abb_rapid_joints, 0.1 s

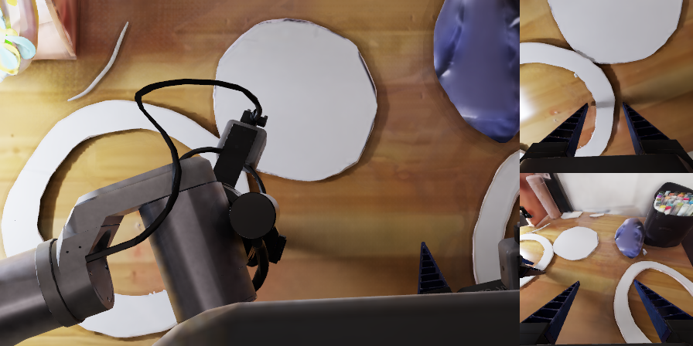R joints 47 -22 14 -142 -7 29 -88, 245 -218 107, 81 13 -57, 17 -99 1, 103. L joints -38 27 -59 -109 26 88 38, 289 33 13, 24 -10 -97, -38 -93 0, 67. Camera 135 8 876, 24 -1 -97, -6 -100 0
T_ROB_R: MoveAbsJ [47.4,-21.7,13.9,-142.3,-6.7,29.4,-88.0], vmax, fine, tool0;
T_ROB_R: g_MoveTo 103.4;
T_ROB_L: MoveAbsJ [-37.7,27.4,-59.2,-108.7,26.5,88.2,38.0], vmax, fine, tool0;
T_ROB_L: g_MoveTo 67.0;

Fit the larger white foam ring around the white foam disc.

T_ROB_L: MoveAbsJ [-37.8,27.4,-59.2,-108.6,26.5,88.2,38.0], vmax, fine, tool0;
T_ROB_L: g_MoveTo 62.3;
